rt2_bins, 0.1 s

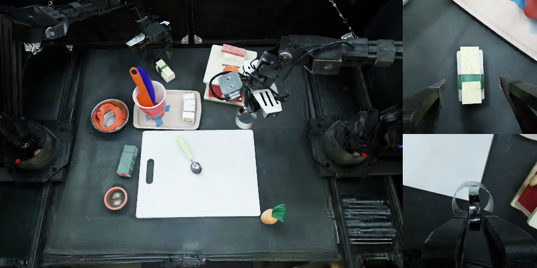R 53 -160 189, -7 22 -97, 97 26 -1, 11. L 313 102 63, -44 -33 -84, -60 80 0, 60. Camera -309 -28 843, 40 -1 -91, -2 -100 0

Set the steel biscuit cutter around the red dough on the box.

0 138 130 132 127 128 123 255 128 128 128 128 128 128 0
